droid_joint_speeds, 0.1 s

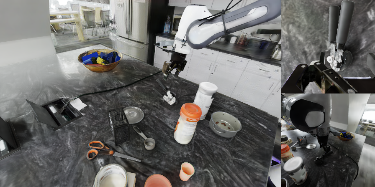R joints -22 9 14 -111 0 128 -165, 622 -83 133, 14 3 -99, -42 -90 -8, 75. Camera 401 573 501, 43 -69 -59, -83 -55 4

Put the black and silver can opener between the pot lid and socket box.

[0.00, 0.24, -0.02, -0.05, -0.01, 0.34, 0.08, 0.17]
